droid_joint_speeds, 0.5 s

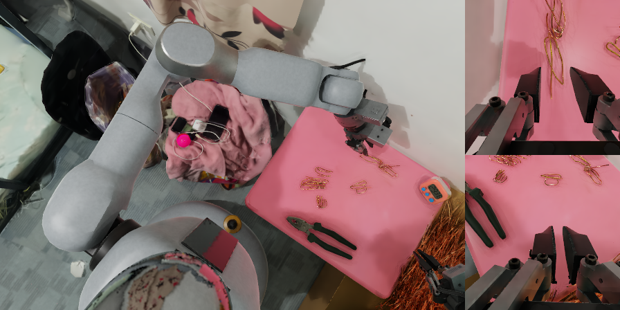R joints -138 20 101 102 42 -11 -70, 344 -407 790, 36 61 -71, 86 -51 0, 11. L joints -25 -81 76 -70 -67 30 29, 528 -194 691, 4 -59 -81, -100 -7 0, 30. Camera 154 7 1669, 14 10 -98, 58 -81 0

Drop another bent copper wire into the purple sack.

[0.00, 0.00, 0.00, 0.00, 0.00, 0.00, 0.00, 0.88, 0.10, -0.13, 0.04, 0.17, 0.04, -0.08, 0.00, 0.87]
